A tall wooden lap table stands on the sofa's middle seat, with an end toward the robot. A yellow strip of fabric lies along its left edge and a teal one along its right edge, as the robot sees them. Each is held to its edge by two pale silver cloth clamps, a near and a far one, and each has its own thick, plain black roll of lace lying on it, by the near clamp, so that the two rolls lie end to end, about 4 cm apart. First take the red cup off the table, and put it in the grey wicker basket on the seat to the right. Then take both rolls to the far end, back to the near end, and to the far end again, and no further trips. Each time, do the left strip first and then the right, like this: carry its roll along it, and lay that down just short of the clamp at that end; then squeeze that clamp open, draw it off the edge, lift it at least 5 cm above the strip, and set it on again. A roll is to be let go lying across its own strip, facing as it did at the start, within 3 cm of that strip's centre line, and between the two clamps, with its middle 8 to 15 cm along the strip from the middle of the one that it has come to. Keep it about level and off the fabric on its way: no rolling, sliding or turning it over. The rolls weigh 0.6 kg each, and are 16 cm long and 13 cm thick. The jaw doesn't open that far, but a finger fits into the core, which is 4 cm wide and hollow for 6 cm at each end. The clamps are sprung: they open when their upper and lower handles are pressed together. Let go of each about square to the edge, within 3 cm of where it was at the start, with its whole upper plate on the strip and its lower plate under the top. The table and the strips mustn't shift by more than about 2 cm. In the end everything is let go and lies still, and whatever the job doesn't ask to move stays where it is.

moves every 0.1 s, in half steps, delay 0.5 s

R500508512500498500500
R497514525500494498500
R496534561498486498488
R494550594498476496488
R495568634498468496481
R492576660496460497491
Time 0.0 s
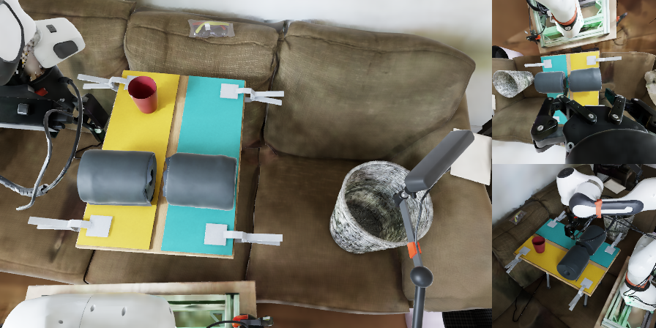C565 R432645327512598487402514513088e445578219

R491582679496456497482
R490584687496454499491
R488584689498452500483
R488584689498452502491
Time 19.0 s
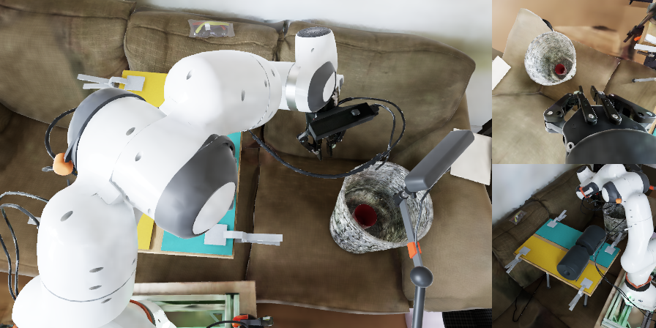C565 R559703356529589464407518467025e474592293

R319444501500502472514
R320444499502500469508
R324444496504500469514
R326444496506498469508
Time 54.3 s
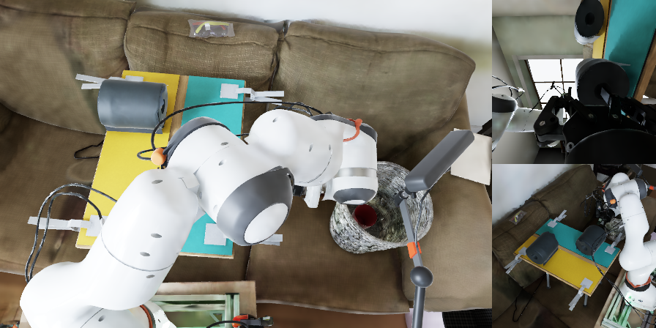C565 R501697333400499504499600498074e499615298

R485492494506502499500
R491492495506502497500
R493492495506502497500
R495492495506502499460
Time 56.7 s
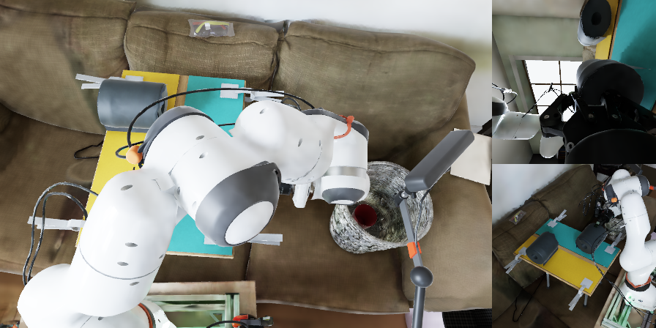C565 R494692333400502507502600501046e493606296

hold
R502504500
R502504500
R502504500
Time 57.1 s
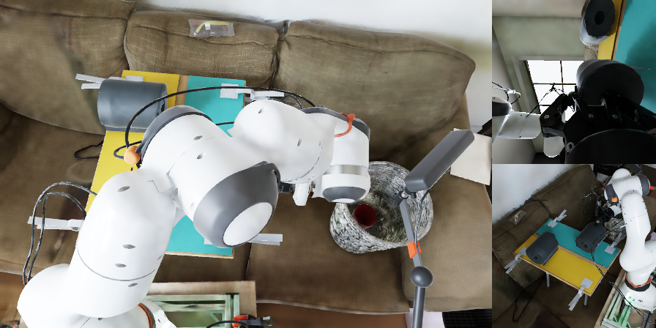C565 R494688333400500506500600500046e493605295

R502504502
R504502518
R506502533
R509500569500502502490
R513498601
R515498637500506502490
R520500657500506502490
R521504667500506502490
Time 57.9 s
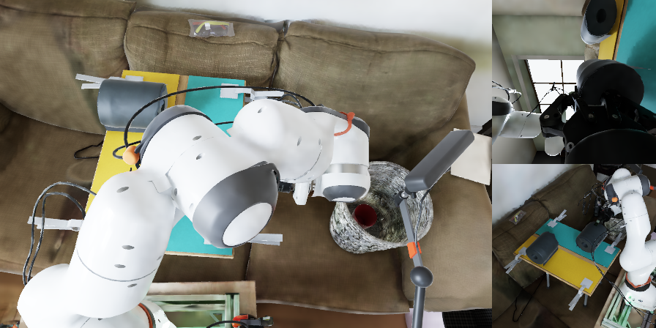C565 R494688333400500505500600500046e493605296

R522510669
R521518661498504502490
R521524653
R521536630500506502490
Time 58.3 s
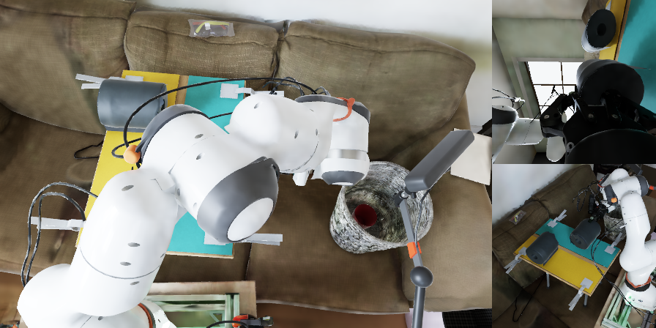C565 R494685349400501507501600500046e493609298

R523546614
R521556586500506502490
R520564564500506502490
R520564546500506502490
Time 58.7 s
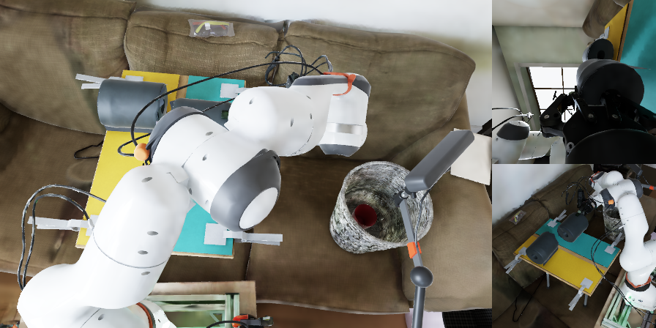C565 R495683371400500508500600500046e495617303

R519560536500508502490
R516548530502508502490
R512538529502508502490
R509528527502508502490
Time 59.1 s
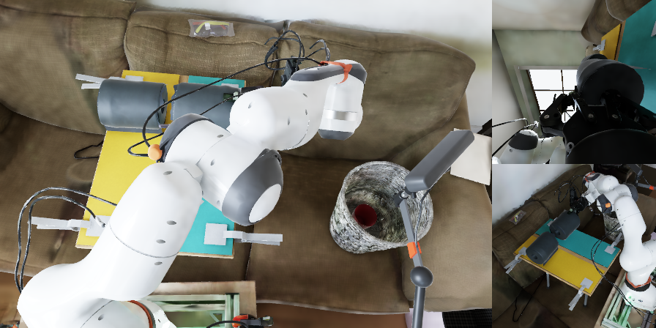C565 R496688383400501507501600499046e497627307

R508520527502508502490
R508518527502508504490
R508516527502508504490
R507516525502508504490
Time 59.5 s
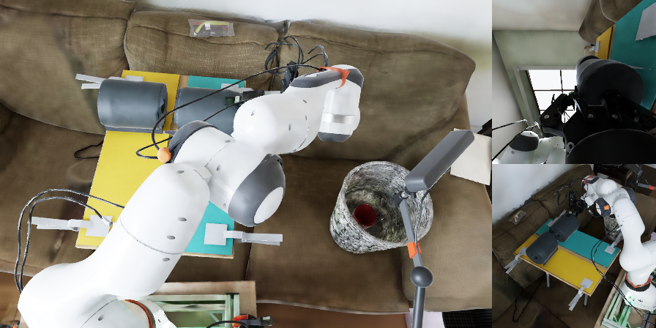C565 R497694384400501507501600499046e499633308

R507516525501508504490
R505516520500508502490
R504512514
R501510510
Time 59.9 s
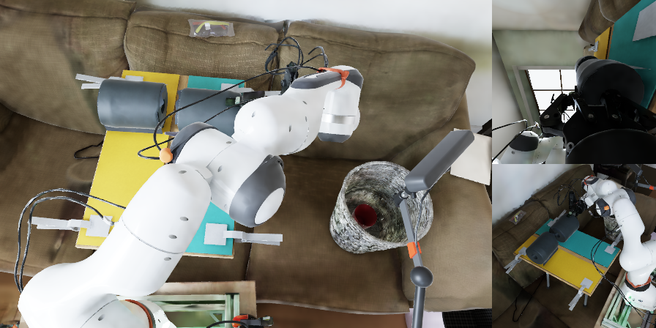C565 R497695384400501507501600499046e499634308

R501510508
R499510508
R499510506
R499510506
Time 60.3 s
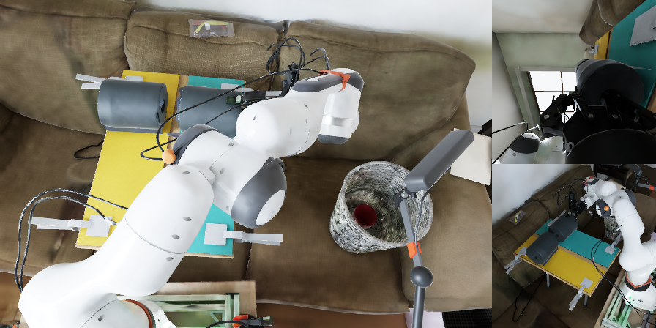C565 R498696386400499510499600499046e500636308

R501508504
R501508504
R500508502
R500508502502500498528
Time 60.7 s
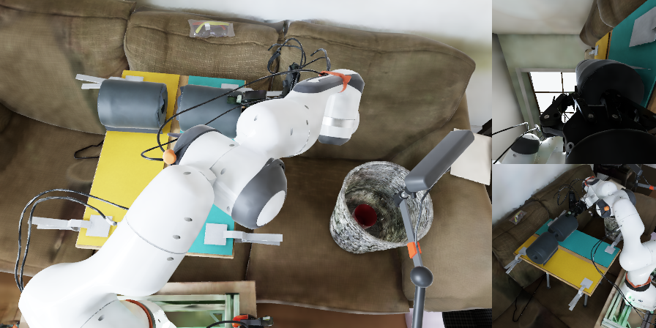C565 R498696387401499510499600499046e500636308

R500506502502500498528
R500506502502500498528
R499506494500498500520
R513504488498500500511
R527502487498504500500
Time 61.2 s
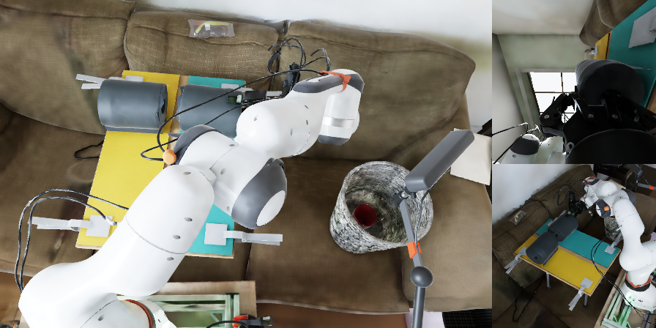C565 R498696387401499510499600499046e500636308

R553500485498510500500
R575496484498516500500
R593502486500524500500
R604508491498532500500
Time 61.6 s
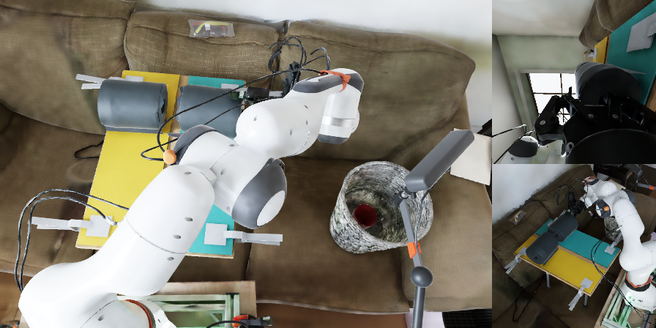C565 R498696389401500512500600500073e500637308

R608530508500548502500
R608548525502562504500
R591566537505574505500
R574578543507580507500
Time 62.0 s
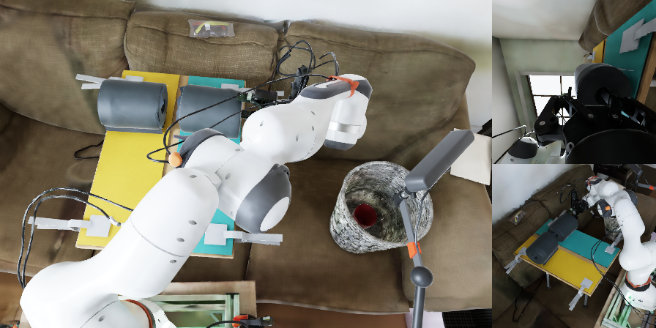C565 R507697388402500519500600502073e503637305

R552580542505584507500
R535576540503586508500
R524564531497586506500
R517554522491584505500
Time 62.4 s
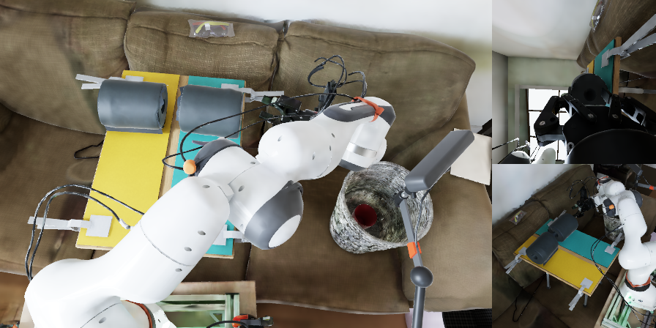C565 R525703392412500547502600504073e508638301

R508538513486574504500
R501526506484564502500
R488512502486544500500
R482502500488528500500
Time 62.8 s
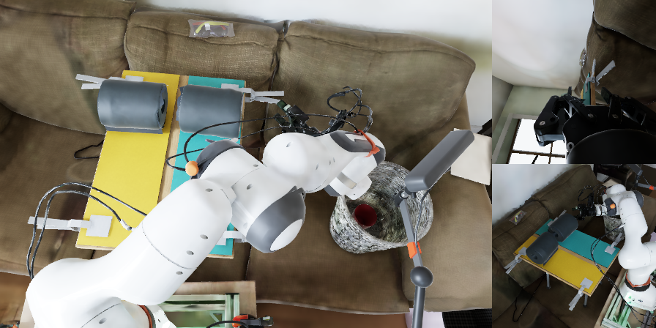C565 R537718403442494581500600508073e508636301

R479492493492514497500
R482488486494508497500
R484488482494504497500
R484490482494502497500
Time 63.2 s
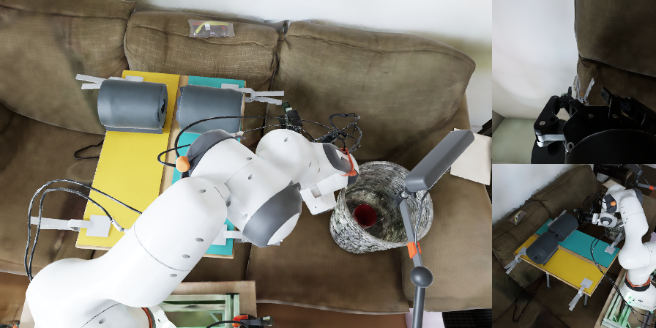C565 R542727409476496597498600503073e505631302

R482490482496500497500
R480490482496500497500
R482492482
R482498484
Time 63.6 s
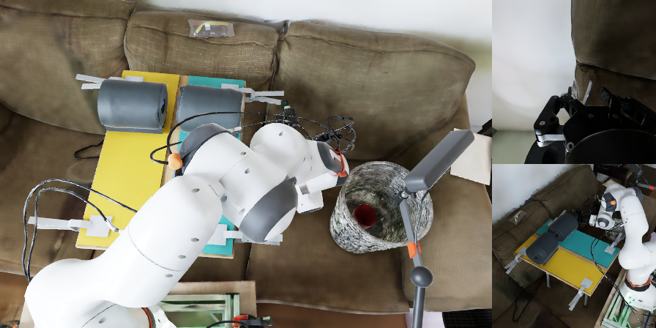C565 R542727410480498598498600502073e503628302

R484504488
R489506493
R496508497
R500506500
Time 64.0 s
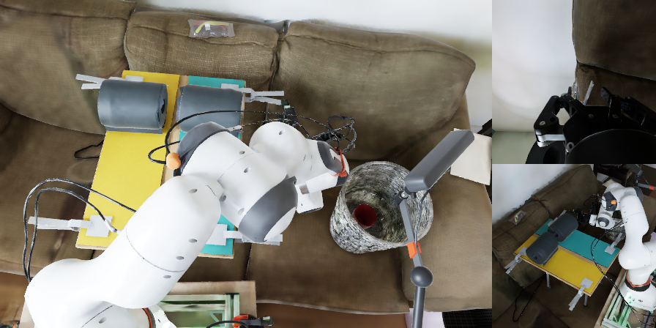C565 R541725409481499598500600501073e503626302

R504504501
R504502501
R504502501
R504502501
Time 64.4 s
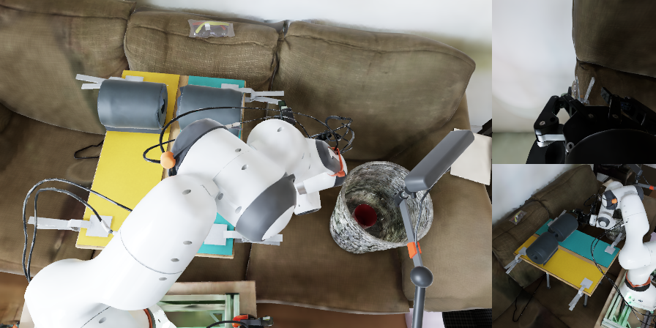C565 R539725407481500598500600500073e502624301

R502502504
R502502504
R502502504
R502502504
R501502504
R500504502
R500506502
R498506500
R498506500
hold
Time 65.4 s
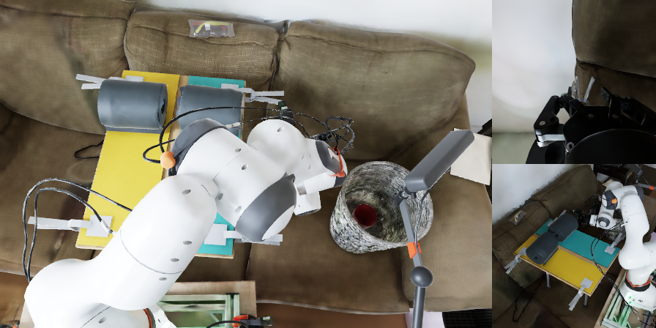C565 R540725407481500598500600500073e502624301

hold
hold
hold
hold
R498496514
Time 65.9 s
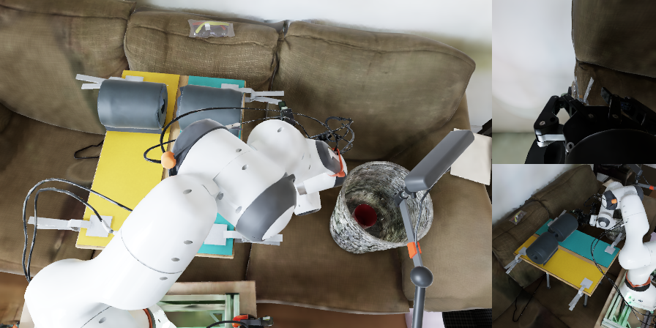C565 R540726408481500598500600500073e502624301

R496496529
R492496549500502502500
R490500564
R494502567498506502500
R498504565498508502500
R505504552500508502500
R507504541501508504500
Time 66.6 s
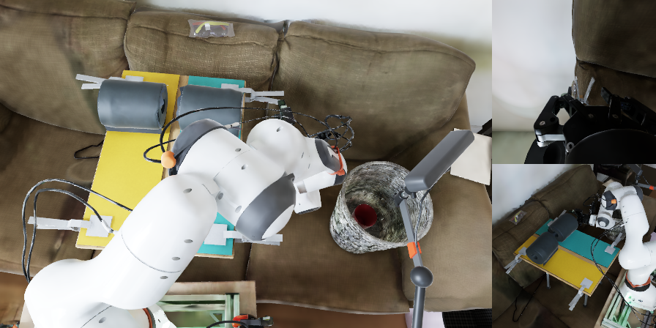C565 R538725411479500598501600500073e501625303

R511504527501508504500
R514504516501510504500
R513504510501510504500
R513502508499508504500
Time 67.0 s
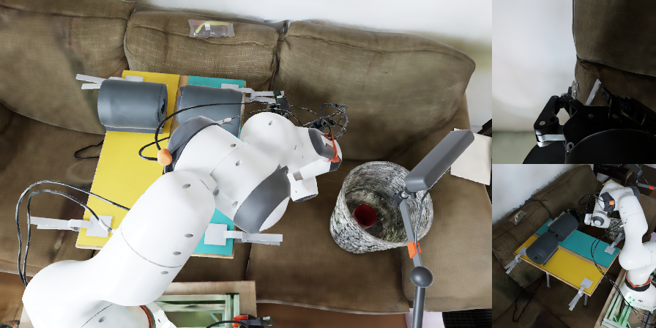C565 R536725419478501598501600500073e500627305

R511502509498508502460
R511500509498508502460
R509500505500506502460
R504500503500504502460
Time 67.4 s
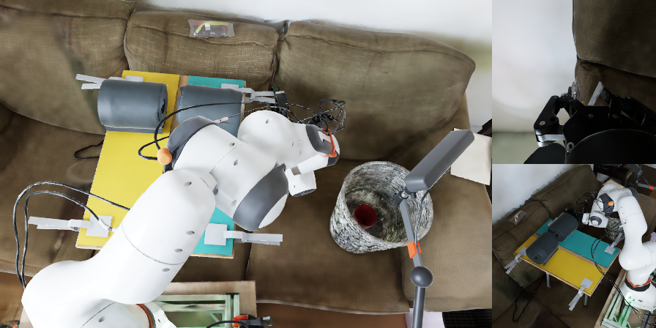C565 R536725421479500598501600500073e499628306

R504500499500502502460
R502498500502502502460
R502496500502500500467
R502494500502500500474
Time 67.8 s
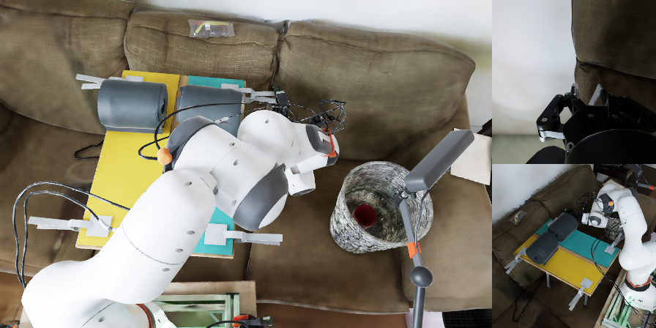C565 R537725422481501598500600500051e499629306

R516494498502500500476
R530494494500502500476
R559496490500502500476
R585498487498504500490
